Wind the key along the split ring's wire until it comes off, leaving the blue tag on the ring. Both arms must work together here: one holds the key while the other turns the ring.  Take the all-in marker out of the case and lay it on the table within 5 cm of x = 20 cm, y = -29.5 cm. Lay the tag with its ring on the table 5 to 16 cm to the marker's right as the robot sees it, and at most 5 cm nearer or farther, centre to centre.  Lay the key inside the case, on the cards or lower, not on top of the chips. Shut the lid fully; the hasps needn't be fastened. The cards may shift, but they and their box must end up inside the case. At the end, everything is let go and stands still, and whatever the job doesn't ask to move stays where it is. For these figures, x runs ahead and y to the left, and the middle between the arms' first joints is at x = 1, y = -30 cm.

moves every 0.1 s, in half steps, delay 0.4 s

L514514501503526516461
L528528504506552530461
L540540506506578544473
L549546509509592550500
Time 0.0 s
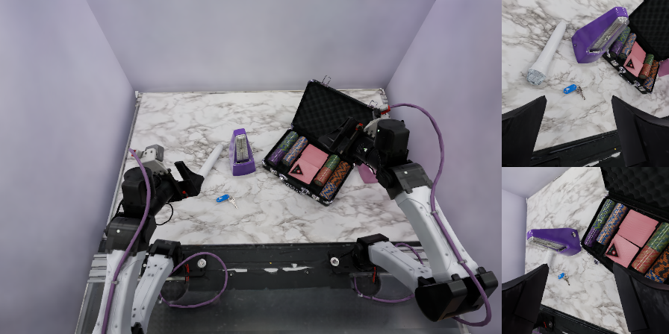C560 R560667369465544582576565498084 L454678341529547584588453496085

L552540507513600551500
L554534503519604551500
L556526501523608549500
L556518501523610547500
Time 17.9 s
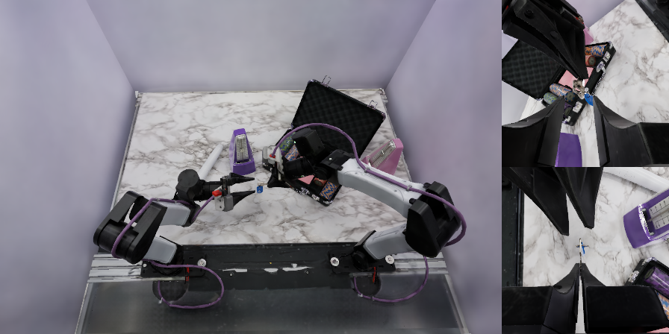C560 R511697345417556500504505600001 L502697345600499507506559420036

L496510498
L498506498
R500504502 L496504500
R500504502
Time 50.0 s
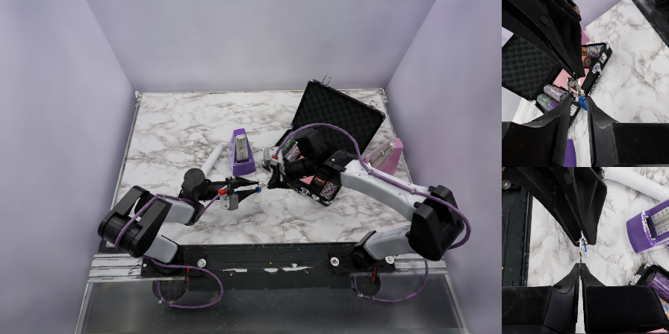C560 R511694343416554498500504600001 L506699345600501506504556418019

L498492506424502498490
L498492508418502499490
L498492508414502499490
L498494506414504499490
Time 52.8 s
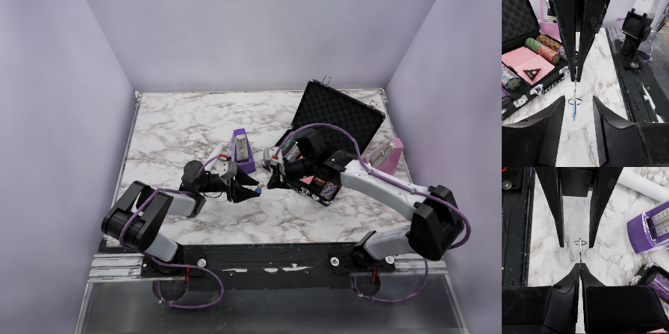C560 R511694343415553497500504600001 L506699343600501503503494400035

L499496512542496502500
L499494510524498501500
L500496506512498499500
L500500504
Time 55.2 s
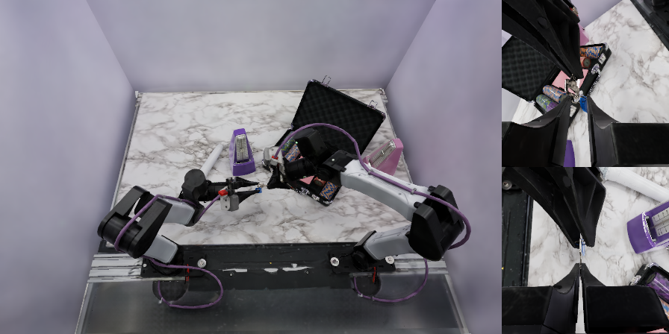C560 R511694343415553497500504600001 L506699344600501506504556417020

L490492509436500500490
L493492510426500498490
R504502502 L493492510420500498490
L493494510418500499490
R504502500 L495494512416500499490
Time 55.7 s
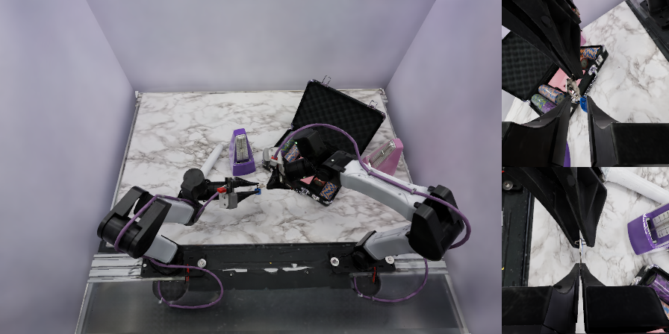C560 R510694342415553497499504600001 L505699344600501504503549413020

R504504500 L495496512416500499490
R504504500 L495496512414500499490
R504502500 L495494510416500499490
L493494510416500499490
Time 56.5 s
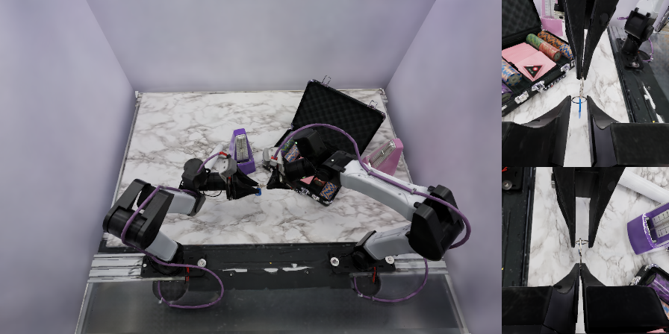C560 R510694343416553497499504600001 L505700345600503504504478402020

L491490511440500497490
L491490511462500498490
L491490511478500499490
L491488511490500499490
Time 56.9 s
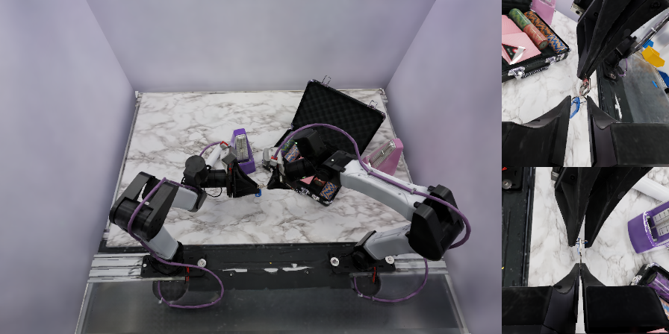C560 R510695343416554497500505600001 L506701345600503502504443418020

L491490511
L491490513
L491490513
L493492510
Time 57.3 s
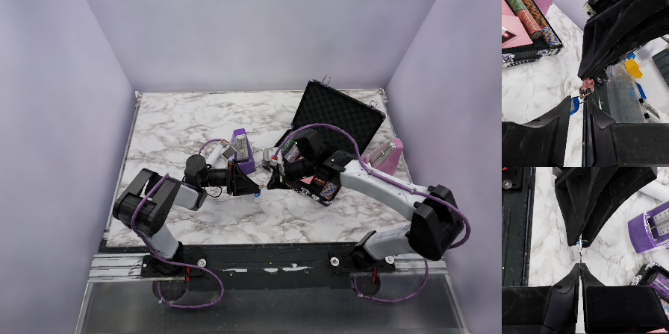C560 R510695343416554497500505600001 L506701345600504503504428431020

L494496508
R502506496 L496498506
R502506496 L496498506
R502506496 L498498504530500500490
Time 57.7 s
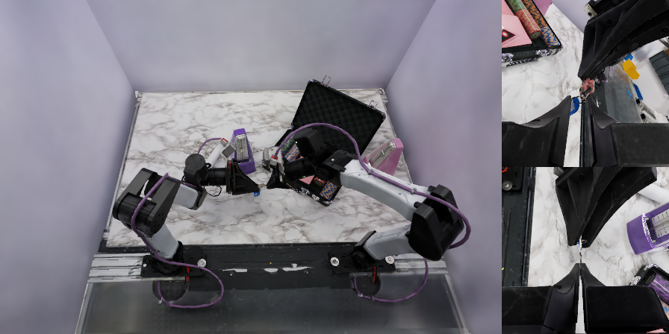C560 R510694343415553497499504600001 L505700345600503502504426432020

R504506496 L502498500558498501490
R504506496 L504498498584498503490
R504506496 L508500494598498503490
R504506496 L507502490590498503490
R504506498 L508504492578498504490
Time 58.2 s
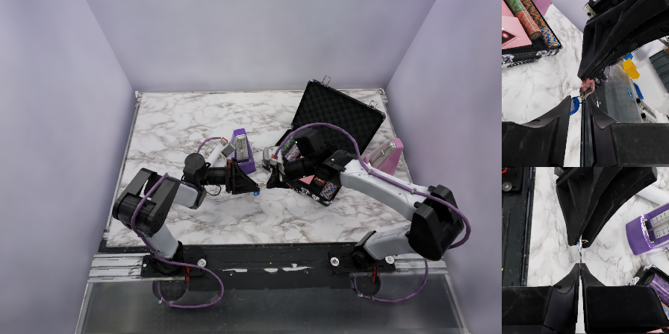C560 R510694343415553498499504600001 L505700346600503502503429430020

R502506498 L506504492552498503490
L504504492532498502490
L504504492518498501490
L504504492510498501490
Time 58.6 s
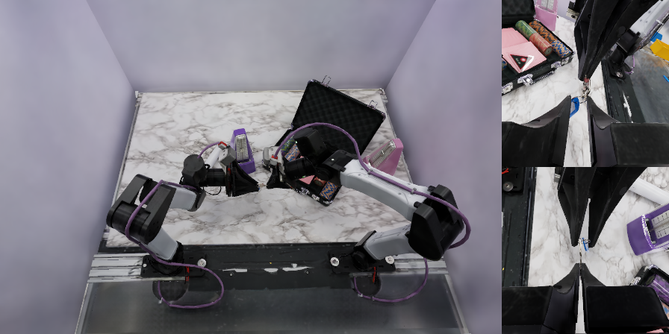C560 R510694343415553497499505600001 L505699346600502503503462408020

L504504492508498502516
L504504492506498502516
L501504490540498502514
L503500490576500502500
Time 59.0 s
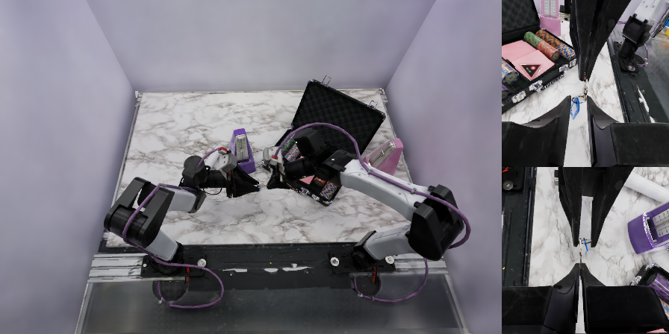C560 R510694343416553497499505600001 L506699346600502503503477403020

L504500492606500502500
R496496500 L504498496622500503500
R496496500 L504498502612500502500
R496496500 L502494506600500500500
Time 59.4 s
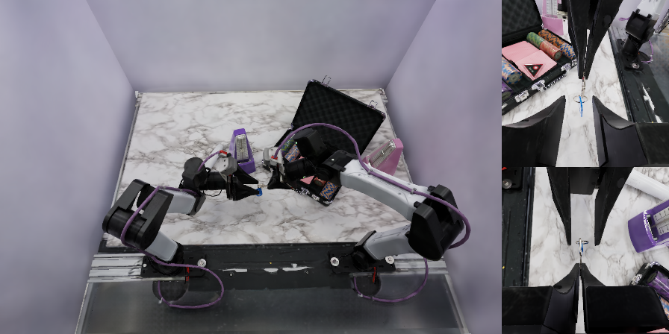C560 R511695343416554497500505600001 L505700345600503504505485401034

R496496500 L502488508568500500500
R496494502 L502486506544500498500
R496494502 L504488504524500497500
R496494502 L504492500512500497500
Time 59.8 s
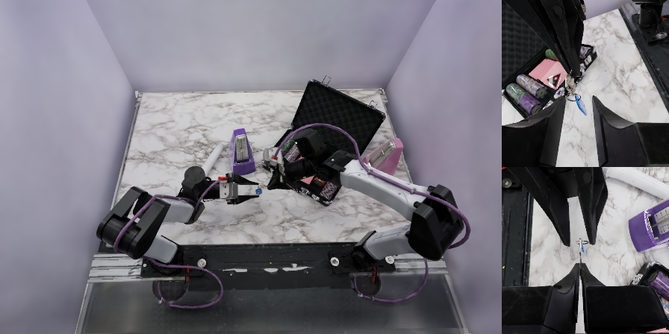C560 R511695343416555497500505600001 L505701343600503505503534406034

R496494502 L504492500508502498500
R498496502 L504494498
L504494498
L504496498
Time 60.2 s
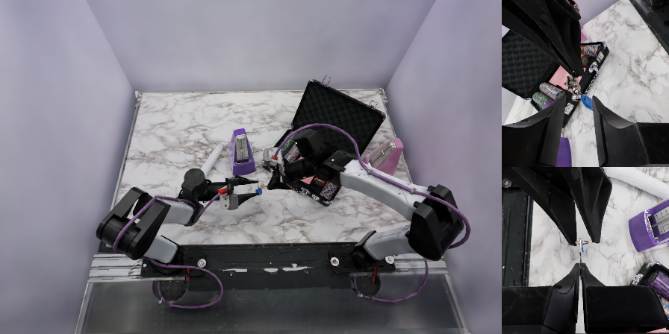C560 R511695343416554497500505600001 L505700344600502506504554416034

hold
hold
hold
hold
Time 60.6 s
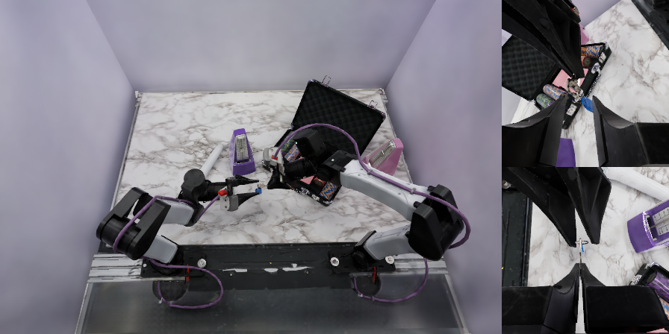C560 R511695343416554498500505600001 L506699344600501506504557418034

hold
hold
hold
hold
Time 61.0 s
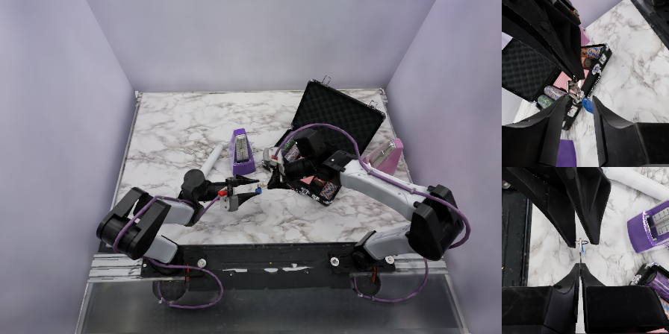C560 R511695343416554498500505600001 L506699344600501505504557418034

hold
L500500502498500500476
L500502500498500500476
L500502500498500500482
L500500500498500500491
L494498502498500500491
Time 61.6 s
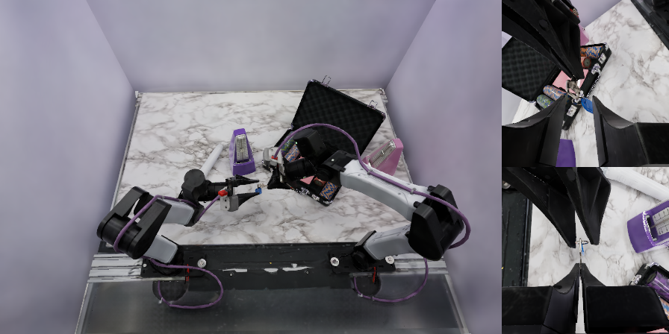C560 R511695343416554498500505600001 L506699344600501505504557418031

L488496507498500500491
L488496507478500499490
L490496505456500498490
L490496507438500499490
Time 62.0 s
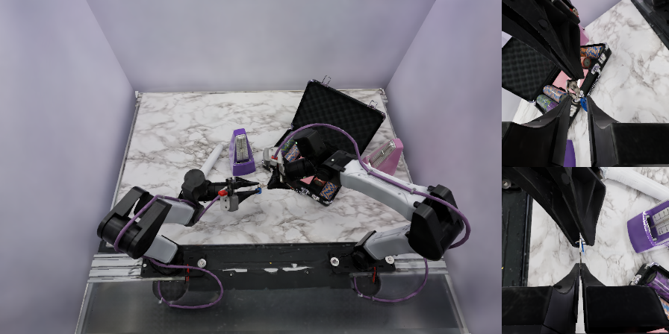C560 R511695343416554498500505600001 L506699344600501505504557418020

L492498508426498500490
L492498508422498500490
L494500506418498499490
L494502506418498499490
L494502506416500499490
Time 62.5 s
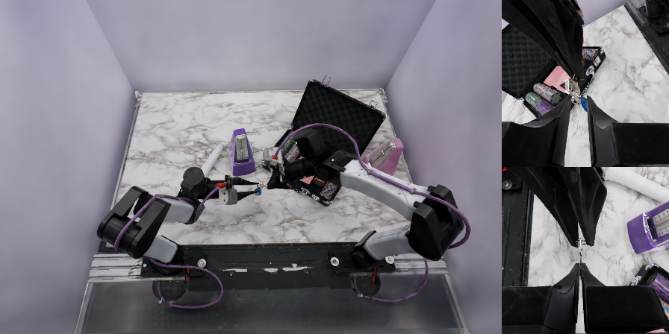C560 R510694343415553497500505600001 L505699344600501504503542409020

L492500506418498499490
L492500508418498499490
L492500508420498498490
L492500506420498498490
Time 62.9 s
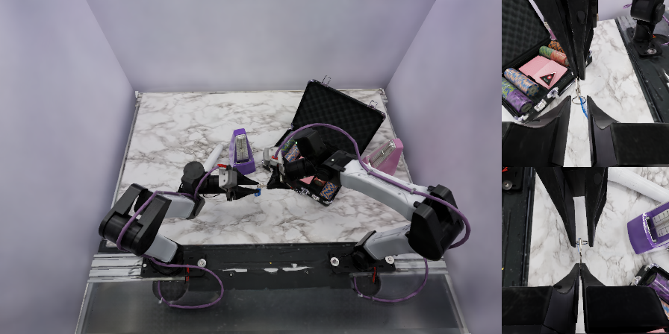C560 R510694343415553497499505600001 L505699345600502504504506400020

L492500504420500498490
L492500504420500498490
L494498502432500498490
L494496502444500497490
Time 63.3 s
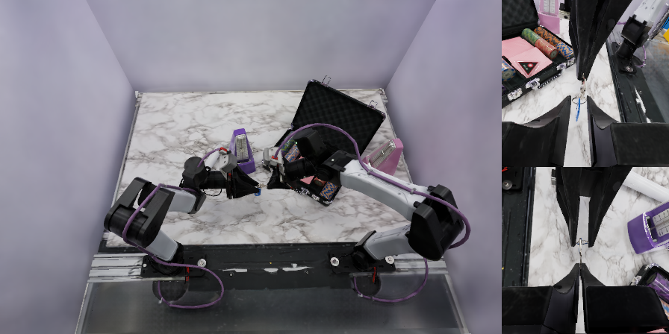C560 R510695343416553497500505600001 L505700346600503503504468405020

L492496504464498498490
L492496506480500499490
L492494506490500499490
L492494506
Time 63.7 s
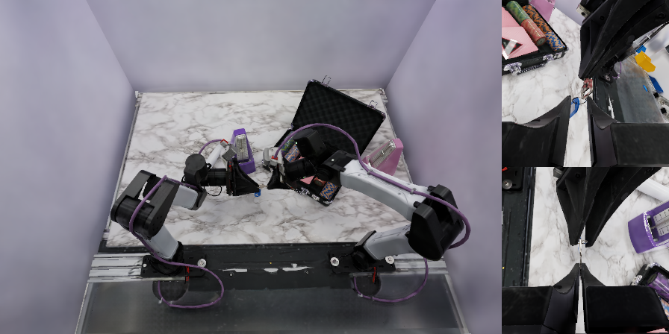C560 R511695343416554497500505600001 L506701346600504502504436423020

L492494506
L492494506
L494496506
L496498504
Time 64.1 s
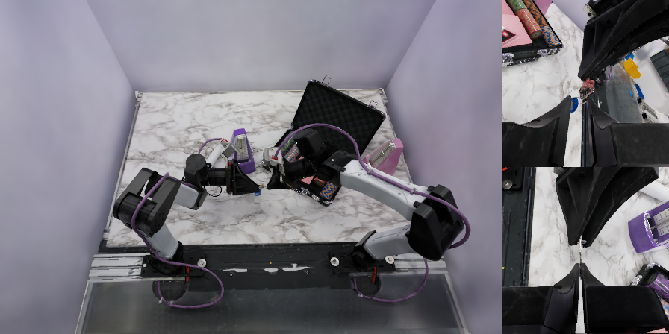C560 R511695343416554497500505600001 L506701345600504502504427432020

L496500502
R502502498
R502502498
R504504498
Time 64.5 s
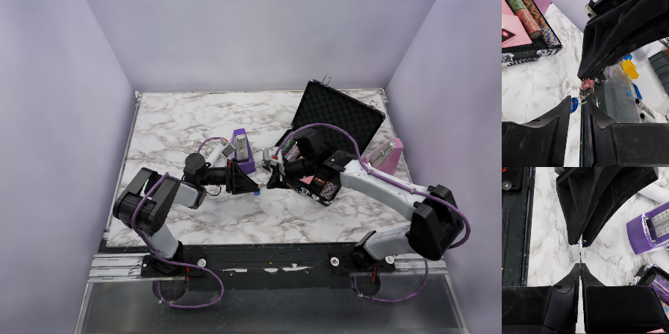C560 R510694343415553497500504600001 L505700346600503502504426433020

R504504498
R504504498
R504504498 L502502498522498501490
R504504498 L506502496544498502490
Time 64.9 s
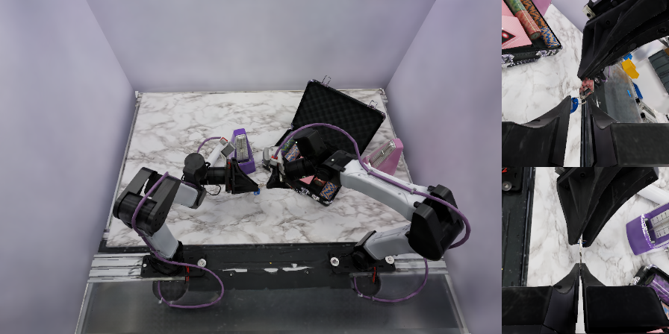C560 R510694343415553497499504600001 L505700346600503501503427432020

R504504498 L508502494562498503490
R504504498 L509504489570498504490
R504504496 L509504487556498503490
R504504496 L507506490538496502490
R502502498 L507506490522498503490
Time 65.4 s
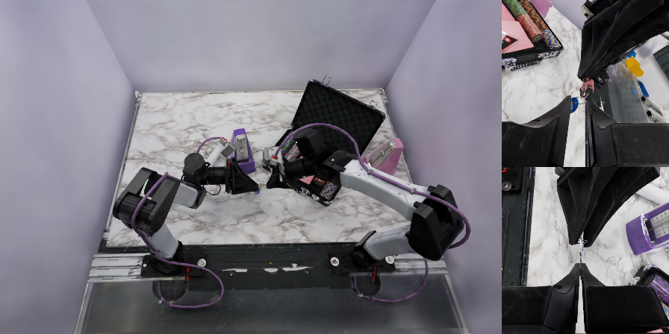C560 R510694343415553498499504600001 L505700346600502501503433425020

L506506492512496501490
L506504492508496502516
L506504492506496502516
L504502492538496502514
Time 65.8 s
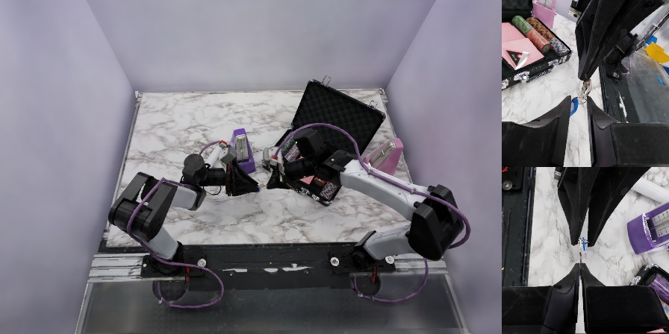C560 R510694343416553497499505600001 L505700346600503502503454412020

R496496506 L505498490570500502500
R494494506 L505498490596502503500
R494494506 L506500492610502504500
R494494506 L504504496614502504500
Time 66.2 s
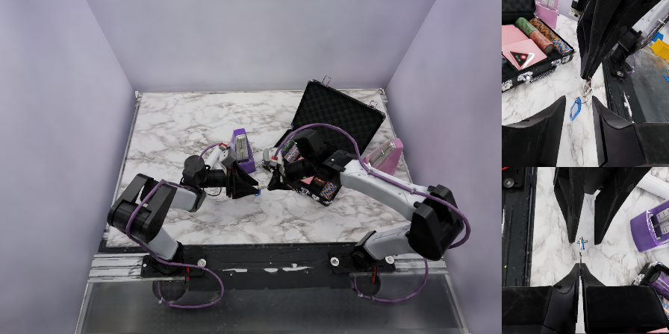C560 R511695342416555496500506600001 L505700346600503504505458409034

R494494506 L504506496618502505500
R494494506 L504504500604500504500
R496496504 L504498500590500503500
L504494502560502501500
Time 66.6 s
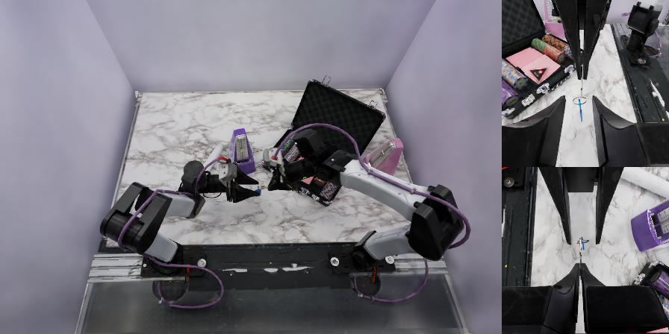C560 R511695342416555496500507600001 L505700344600502505505500400034

L504490502538502498500
L504488500522502497500
L504490496512502497500
L504494494506504498500
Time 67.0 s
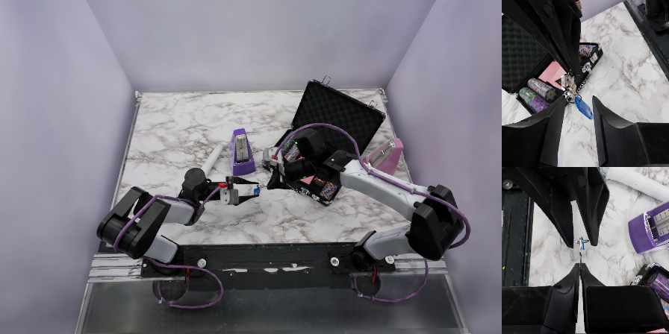C560 R510694343416554497499505600001 L505701344600503506504545411034

L506494494
L506494494
L504498494
L502500496
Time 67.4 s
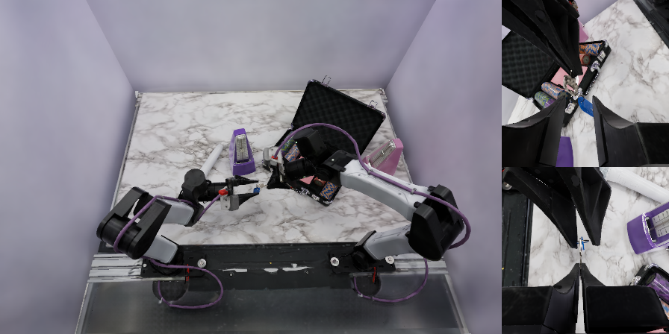C560 R510694343415553497499504600001 L505700345600502507504555417034

hold
L500504498
L500506498
L500506498
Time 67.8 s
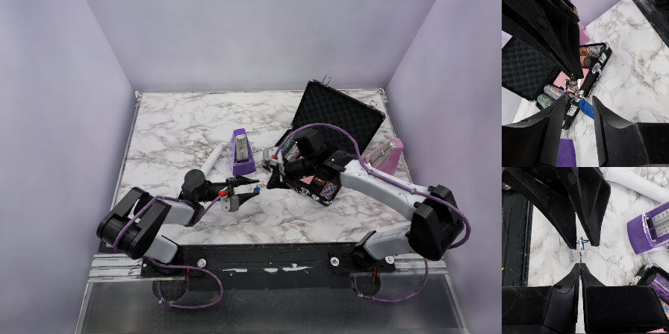C560 R510694343415553497500504600001 L506699344600501506505557418034

L500504498
hold
hold
hold
hold
